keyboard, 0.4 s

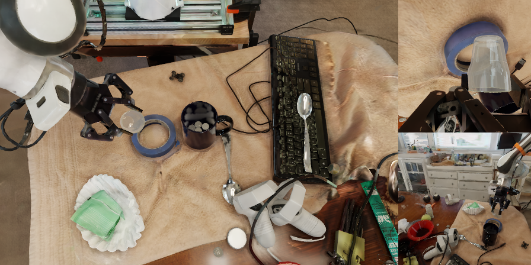R -143 538 301, 58 81 4, 34 -28 90, 52. Camera 641, 1 89 45, 100 -1 0

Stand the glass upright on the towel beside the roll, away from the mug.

> a23 f1 w4 k5 q11 l12 x39
